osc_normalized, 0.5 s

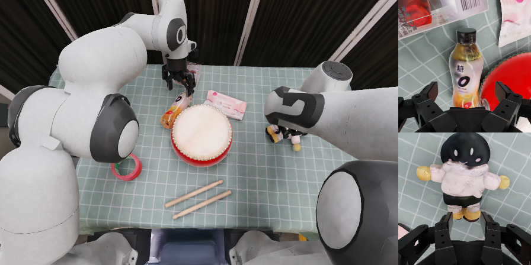R 435 -378 108, 0 -1 -100, -94 -34 0, 42. L 594 23 94, -42 -1 -91, -50 -83 25, 85. Camera 116 -46 848, 37 -1 -93, -1 -100 1

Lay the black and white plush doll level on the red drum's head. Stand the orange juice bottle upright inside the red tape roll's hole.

[0.014, 0.015, -0.307, 0.007, -0.012, -0.016, -1.00, -0.100, -0.019, -0.250, 0.015, 0.001, -0.016, -0.99]
